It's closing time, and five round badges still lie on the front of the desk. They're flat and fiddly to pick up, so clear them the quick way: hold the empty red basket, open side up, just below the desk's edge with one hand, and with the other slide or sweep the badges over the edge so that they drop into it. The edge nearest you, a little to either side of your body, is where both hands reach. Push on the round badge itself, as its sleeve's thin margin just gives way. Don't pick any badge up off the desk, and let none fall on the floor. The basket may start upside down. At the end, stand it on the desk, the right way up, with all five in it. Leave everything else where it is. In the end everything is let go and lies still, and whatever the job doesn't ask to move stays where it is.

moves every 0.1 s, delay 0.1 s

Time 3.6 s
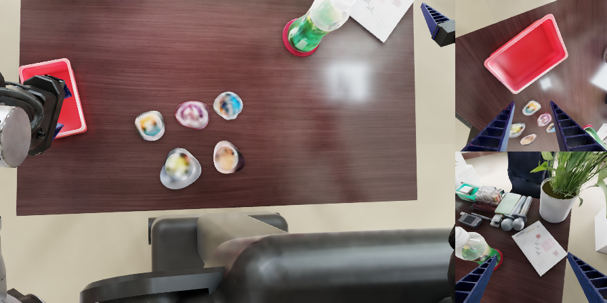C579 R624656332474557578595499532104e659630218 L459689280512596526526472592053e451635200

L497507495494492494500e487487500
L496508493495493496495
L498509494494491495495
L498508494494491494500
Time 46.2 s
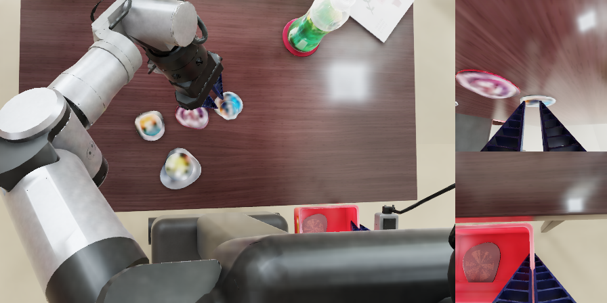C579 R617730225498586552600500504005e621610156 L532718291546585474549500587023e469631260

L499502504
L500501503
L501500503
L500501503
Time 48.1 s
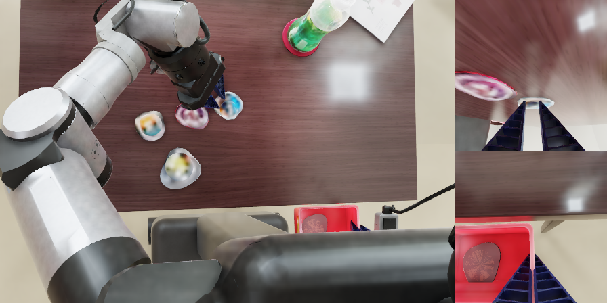C579 R617730225498586552600500504005e621610156 L534719291546585474549500587022e471631260

L513499494500508500500
L512499494500509500500
L507499497500506500500
L506500496500503501500
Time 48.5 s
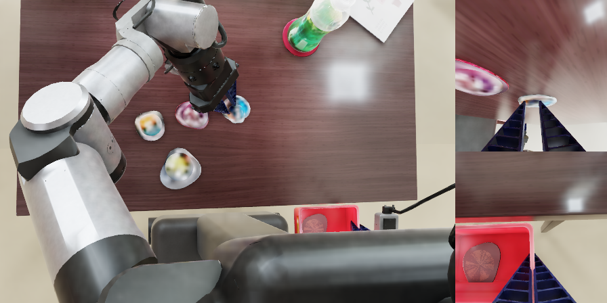C579 R617730225498586552600500504005e621610156 L539719288544585469558500582022e475632262

L509500494500504500500
L513499491500505500500
L512499492500505500500
L507499495500503500500
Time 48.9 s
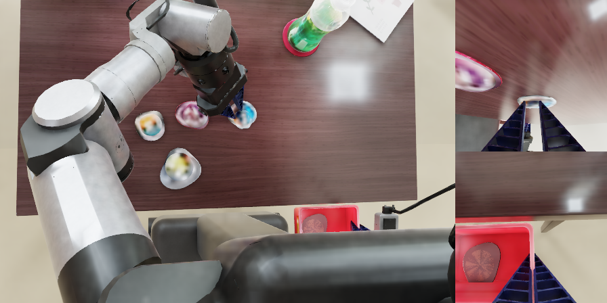C579 R617730225498586552600500504005e621610156 L543719285541585467562500578022e478632263

L506500495500502500500
L508500493500503500500
L511500491500503500500
L511499491500503500500
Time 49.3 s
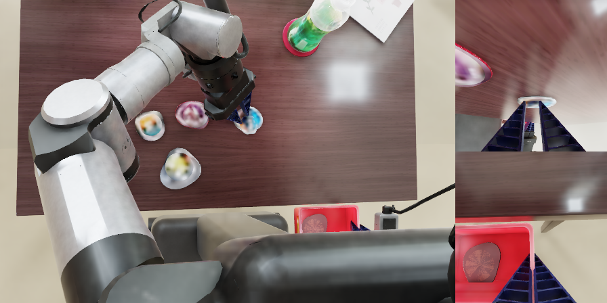C579 R617730225498586552600500504005e621610156 L547719282540585465566500575022e480633263

L507499495
L507499495
L509500493500501501500
L511500490500503500500
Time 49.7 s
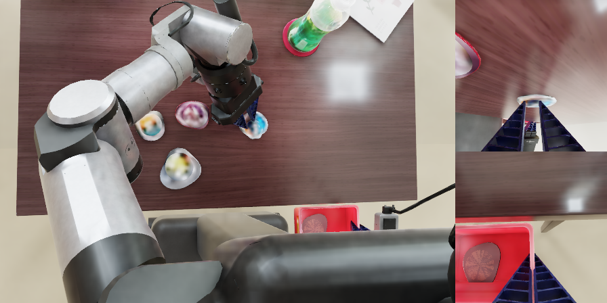C579 R617730225498586552600500504005e621610156 L550719280539585464567500574022e481633263

L511500490
L506500495
L507500494500501500500
L509500492
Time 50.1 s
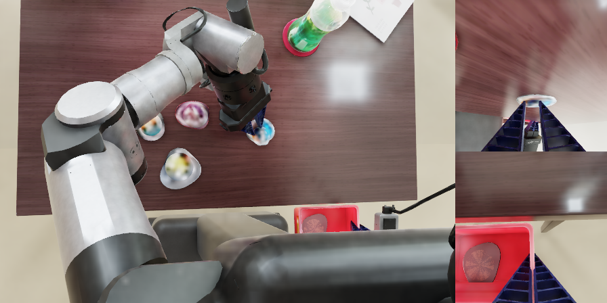C579 R617730225498586552600500504005e621610156 L554719276538585463569500572022e483634263

L511500489500502500500
L510500489
L506500493
L506500493500501500500
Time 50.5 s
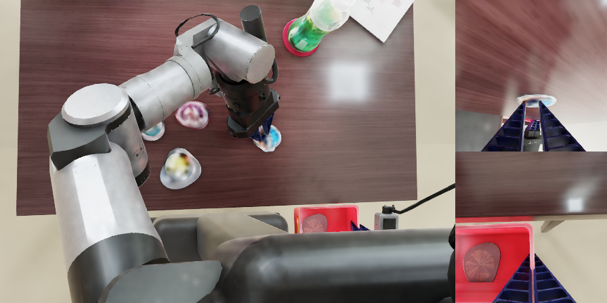C579 R617730225498586552600500504005e621610156 L558719273538585463571500571022e484635262

L508501492
L511501489500502500500
L510500489
L506500493
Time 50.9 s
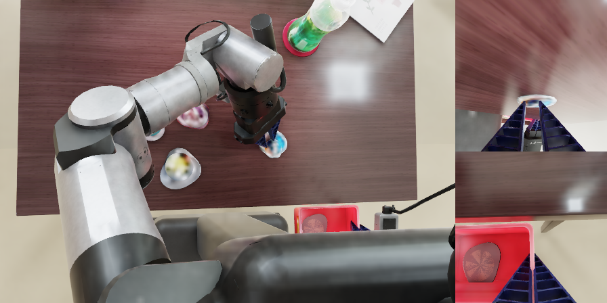C579 R617730225498586552600500504005e621610156 L561719270537585462572500570022e485636262

L505500493
L508500491
L510501489500501500500
L510501489
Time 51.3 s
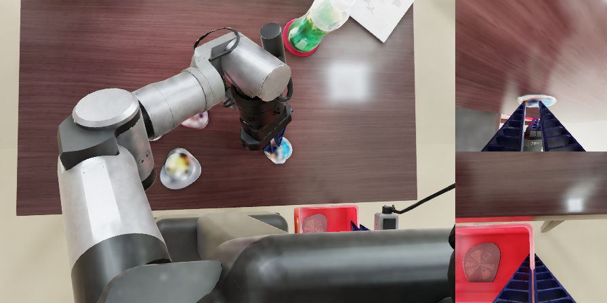C579 R617730225498586552600500504005e621610156 L564719266537585462572500569022e486637261

L506500493
L505500493500501500500
L507501491
L510501488
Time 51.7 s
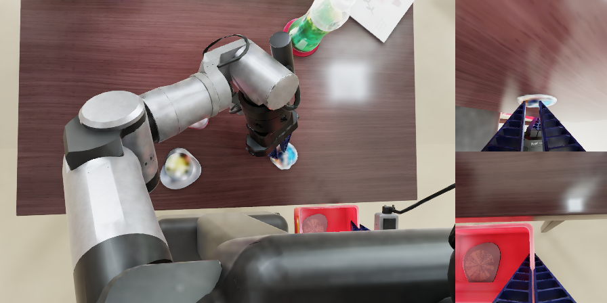C579 R617730225498586552600500504005e621610156 L567719263536585462573500568022e488637261

L510500488499501500500
L506500493
L505501494
L506501492
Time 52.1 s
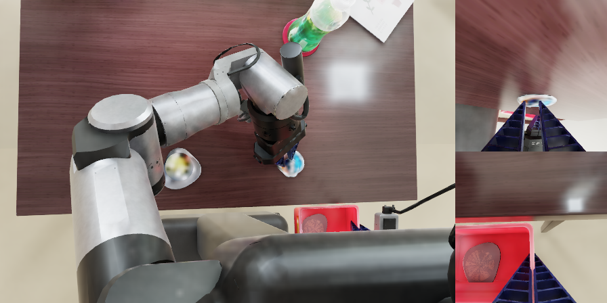C579 R617730225498586552600500504005e621610156 L571719259536585461574500568022e490638260

L509501488500501500500
L510500489
L506500493
L505500493
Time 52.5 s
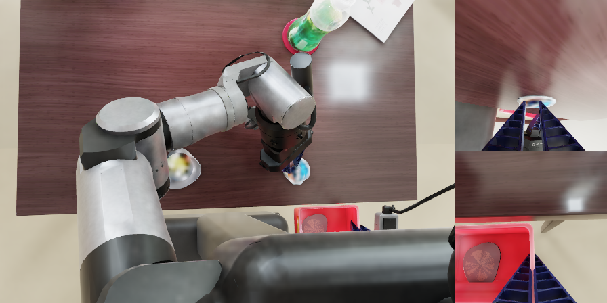C579 R617730225498586552600500504005e621610156 L574719255536585461574500567022e492639259

L508500491
L510500488500501500500
L509500489e506498503
L505500493e503497504
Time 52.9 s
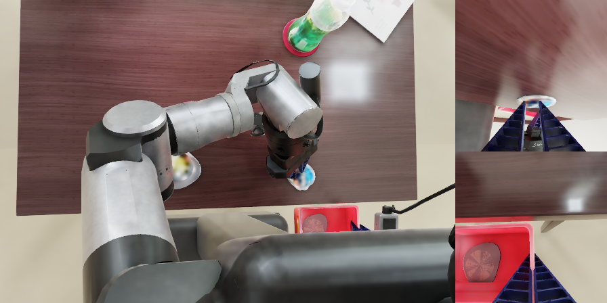C579 R617730225498586552600500504005e621610156 L577719252536585460574500567022e494640258

L505500494
L508500492
L509500489500501500500
L509500489
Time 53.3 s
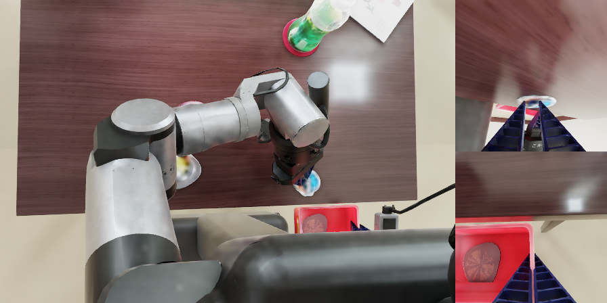C579 R617730225498586552600500504005e621610156 L581719248535585460575500566022e496640259

L505500493
L505500493
L507500491
L509500488500501500500e508498502
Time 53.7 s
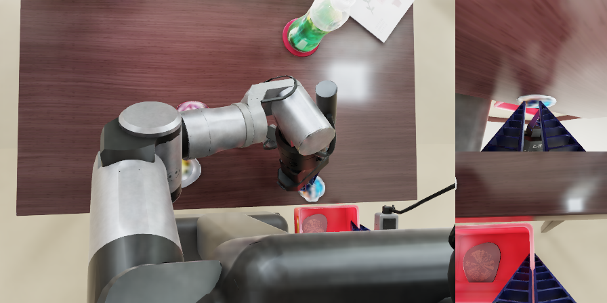C579 R617730225498586552600500504005e621610156 L584719245535585460575500566022e498640258

L509500489e508497503
L505500495
L505501494
L508501492
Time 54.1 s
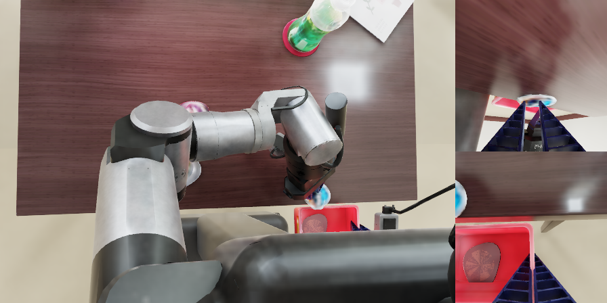C579 R617730225498586552600500504005e621610156 L587719241535585460576500565022e500640258

L509500489
L507500492
L507500491
L508501490e508498502
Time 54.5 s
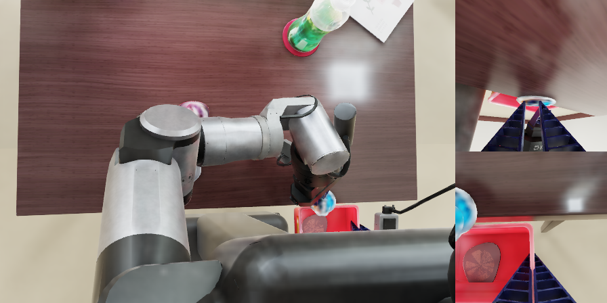C579 R617730225498586552600500504005e621610156 L590719237535585460576500565022e503640257

L508500490e509497502
L501492498
L496485504
L491490507500499500500
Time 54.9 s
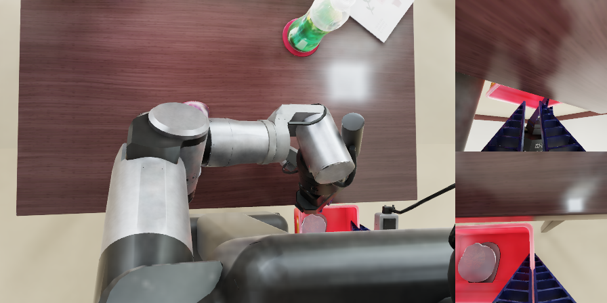C579 R617730225498586552600500504005e621610156 L592717234535585460576500565022e503640258

L488496506500497500500
L486499505500496500500
L487499504500496500500
L487499504500496500500
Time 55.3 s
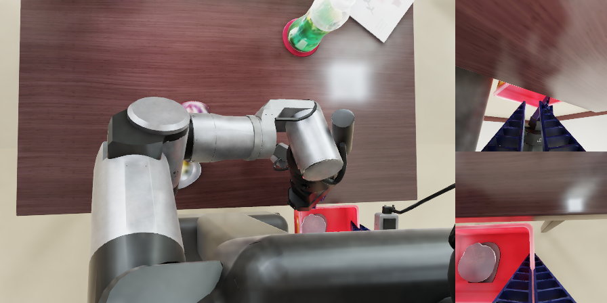C579 R617730225498586552600500504005e621610156 L587716236536585461573500568022e497639259

L487499504500496500500
L487499504500496500500
L492499503
L492499504500497499500
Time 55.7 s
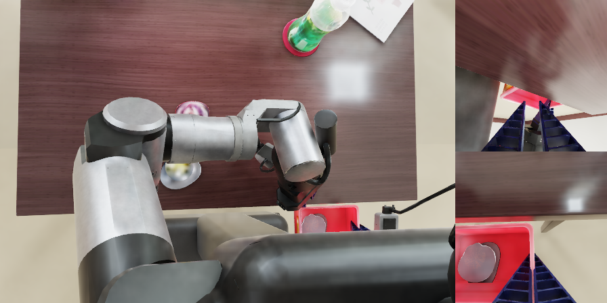C579 R617730225498586552600500504005e621610156 L581716237537585463570500572022e490639259

L489499505500496499500
L485500505500495500500
L487499505500496500500
L487499505500496500500
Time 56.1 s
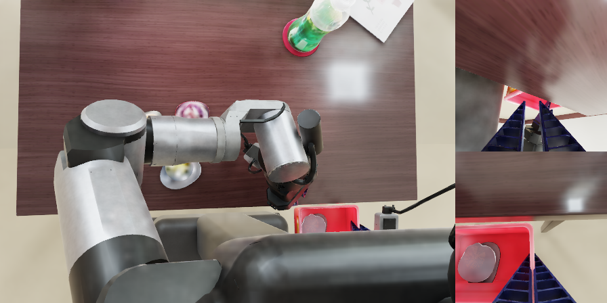C579 R617730225498586552600500504005e621610156 L576716239540585465566500575022e484639258

L487499505500495500500
L487499504500496500500
L491499504
L490499504500497500500
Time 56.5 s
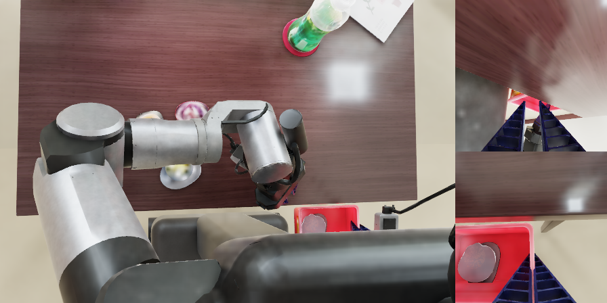C579 R617730225498586552600500504005e621610156 L571716240541585467562500578022e477638256

L488499505500495500500
L486499505500495500500
L487499505500496499500
L487499505500496500500
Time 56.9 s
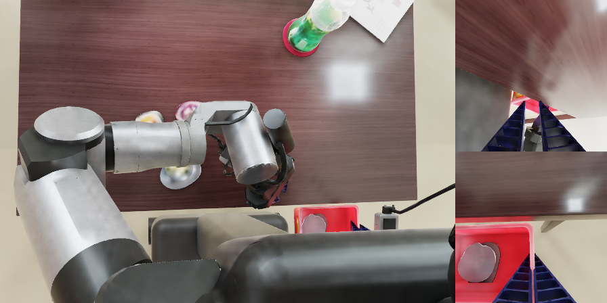C579 R617730225498586552600500504005e621610156 L566716241543585469558500581022e472637254

L487499505500496500500
L487499505500496499500
L489500504500497500500
L490499503500497500500
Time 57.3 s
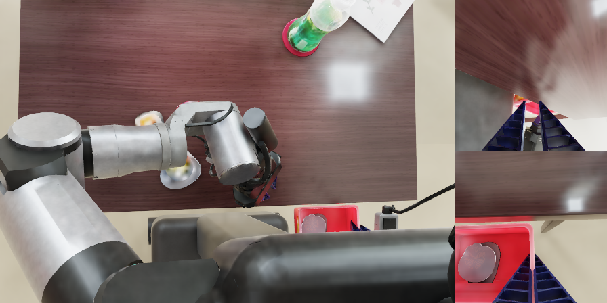C579 R617730225498586552600500504005e621610156 L560716242545585472554500584022e466635252

L488498505500496500500
L486500506500495500500
L487499505500495500500e486498489
L486499504500496500500
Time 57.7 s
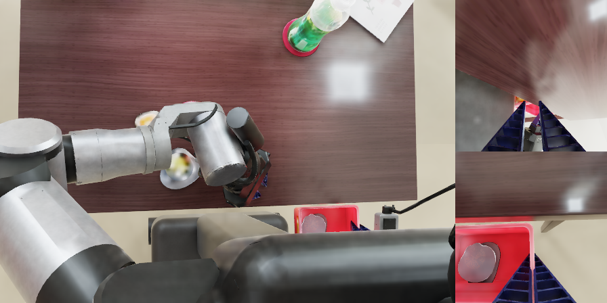C579 R617730225498586552600500504005e621610156 L556716244546585474550500587022e461634250

L486499505500496500500
L486500505500496500500
L490499504500497500500
L490499504500497500505
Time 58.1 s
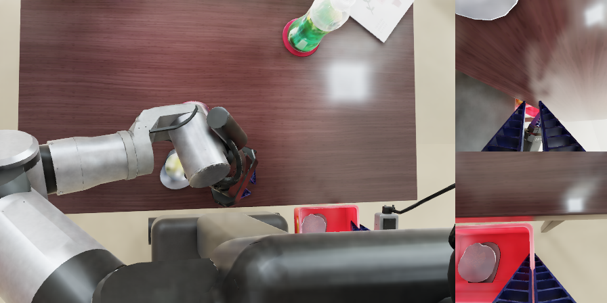C579 R617730225498586552600500504005e621610156 L550716245547585476545500589022e456632246

L488499505500496499505
L486500505500496500500
L486499505500496500500
L487499505500495500500
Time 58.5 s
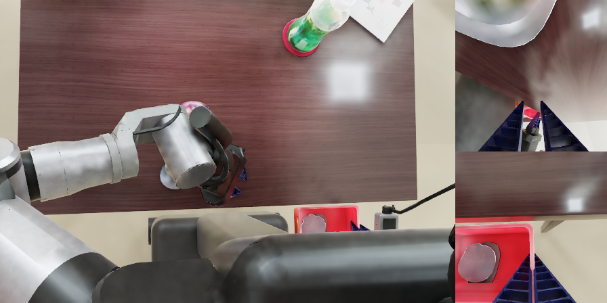C579 R617730225498586552600500504005e621610156 L544716246548585479541500591026e451629244

L486500505500495500500
L486499505500496500500
L489499504
L490499504500497500500e493497490
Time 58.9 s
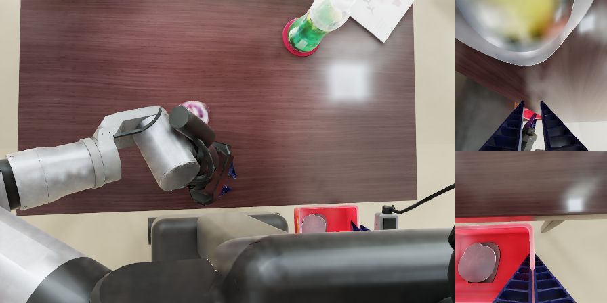C579 R617730225498586552600500504005e621610156 L539716248549585481535500593026e447626241

L488499505500496500500e491496488
L485500504500495500500
L486499505500496500500
L486499504500496500500
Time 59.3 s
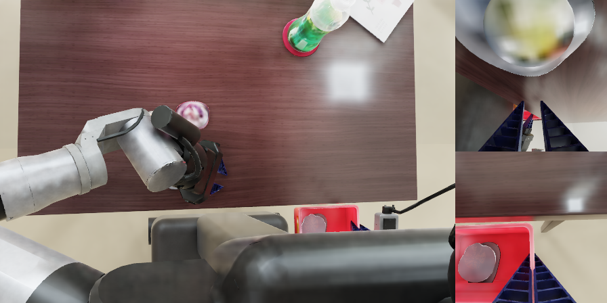C579 R617730225498586552600500504005e621610156 L534716249550585484531500595026e444625237

L486499506501496500500
L485500505500496500500
L490499505500497500500
L489500505500496500500
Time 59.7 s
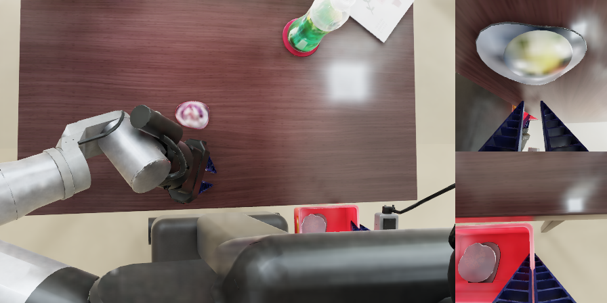C579 R617730225498586552600500504005e621610156 L528716250551585486526500597026e441621235

L487499505500496500500
L484501505500496500500
L485500506500496500500
L484500505500495501500
